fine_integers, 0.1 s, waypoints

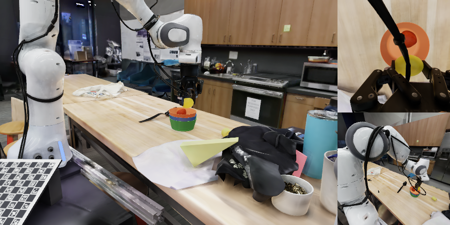R 468 -253 118, -2 2 -100, 96 -27 -2, 58. Camera -303 -841 344, 72 64 -27, 67 -74 1
46790,-25323,11777,-24846,-18806,51,5830

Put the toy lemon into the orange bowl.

46251,-25000,11793,-25057,-18786,-6,1734
